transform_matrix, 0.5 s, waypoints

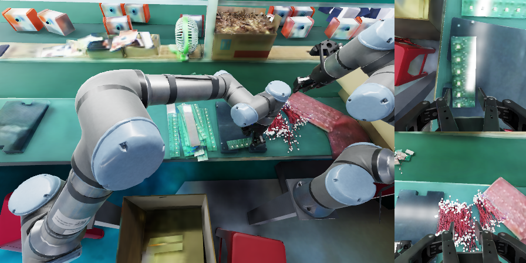R 379 -434 252, 38 2 -92, 6 -100 1, 41. L 257 -256 53, 0 0 -100, 99 16 0, 54. Camera -133 29 731, 54 -5 -84, -4 -100 3
right matrix: 0.922 0.056 0.383 0.379 0.054 -0.998 0.017 -0.434 0.383 0.005 -0.924 0.252; gripper: 0.041
left matrix: -0.156 0.988 -0.001 0.257 0.988 0.156 -0.001 -0.256 0.000 -0.001 -1.000 0.053; gripper: 0.054

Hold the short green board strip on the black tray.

right matrix: 0.922 0.057 0.383 0.379 0.055 -0.998 0.017 -0.434 0.383 0.005 -0.924 0.252; gripper: 0.040
left matrix: -0.157 0.988 0.000 0.257 0.988 0.157 0.001 -0.255 0.001 0.000 -1.000 0.038
